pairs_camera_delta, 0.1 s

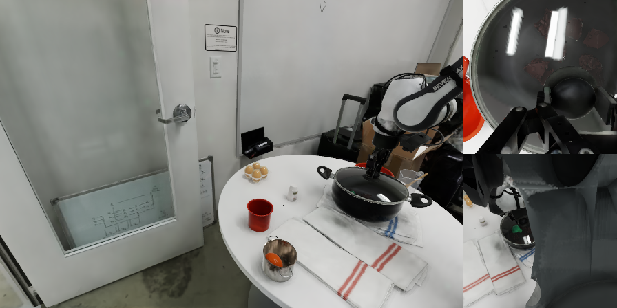R 525 72 833, -1 90 44, -82 24 -52, 46. Camera 595, 2 -89 -46

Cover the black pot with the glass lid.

position x=-1 y=+2 z=+4 rotation rx=+0.8 ry=+0.0 rz=+0.2 grip=-40
